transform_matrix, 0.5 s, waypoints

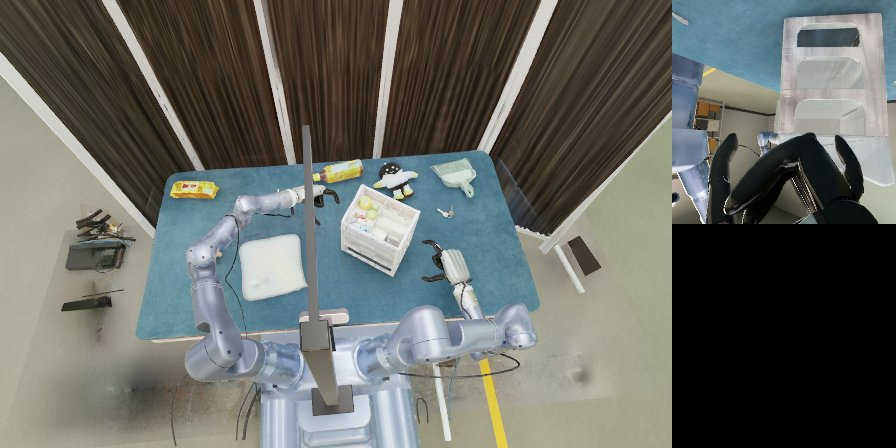R 319 -324 171, 33 82 -46, 86 -6 51, 105, tips -16 73 137, -22 164 138, -26 84 88, -42 83 81, -55 84 64. L 504 -18 202, -57 -66 -48, 77 -64 -3, 98, tips 30 73 133, 45 158 136, 36 81 79, 48 81 65, 66 80 60. Camera -177 -32 1308, 50 -1 -87, -6 -100 -2
right matrix: -0.393 0.856 0.335 0.319 0.562 -0.064 0.825 -0.324 0.728 0.512 -0.456 0.171; gripper: 0.105; thumb: -0.016 0.073 0.137; index: -0.022 0.164 0.138; middle: -0.026 0.084 0.088; ring: -0.042 0.083 0.081; little: -0.055 0.084 0.064
left matrix: 0.287 0.767 -0.574 0.504 0.391 -0.641 -0.660 -0.018 -0.874 -0.035 -0.484 0.202; gripper: 0.098; thumb: 0.030 0.073 0.133; index: 0.045 0.158 0.136; middle: 0.036 0.081 0.079; ring: 0.048 0.081 0.065; little: 0.066 0.080 0.060

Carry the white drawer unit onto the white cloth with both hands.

right matrix: -0.393 0.856 0.335 0.343 0.560 -0.067 0.826 -0.286 0.730 0.512 -0.453 0.173
left matrix: 0.289 0.764 -0.577 0.480 0.390 -0.645 -0.657 -0.054 -0.874 -0.035 -0.484 0.202; gripper: 0.104
